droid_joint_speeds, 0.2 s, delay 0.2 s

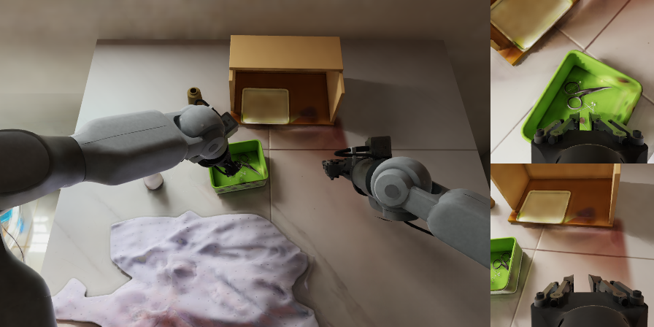R joints 42 23 -87 113 127 -26 37, 548 -216 97, 55 21 -81, 18 -98 -13, 25. L joints 134 73 -77 -81 -114 41 -1, 561 18 36, 21 -23 -95, -76 -65 -1, 16. Camera 127 -9 936, 45 0 -89, 0 -100 0

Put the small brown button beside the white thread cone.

[0.00, 0.00, 0.00, 0.00, 0.00, 0.00, 0.00, 0.71, -0.13, 0.09, 0.14, -0.18, -1.08, -0.50, -0.82, 0.83]
